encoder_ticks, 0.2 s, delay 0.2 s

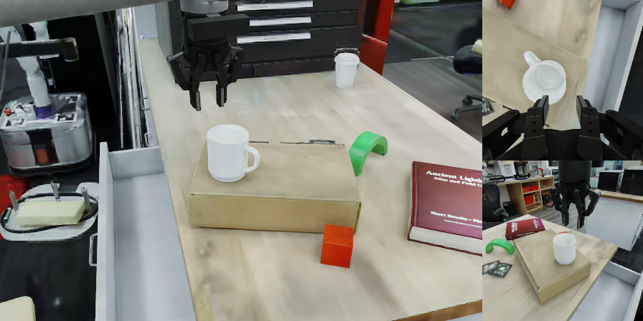R joints -163 -67 68 -91 -90 109, 592 320 250, 0 0 -100, -100 4 0, 36. Camera 336 -369 574, 36 77 -53, 91 -42 0
192,1289,2820,1011,1026,3288,36

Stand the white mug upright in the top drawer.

190,1287,2853,980,1026,3286,36
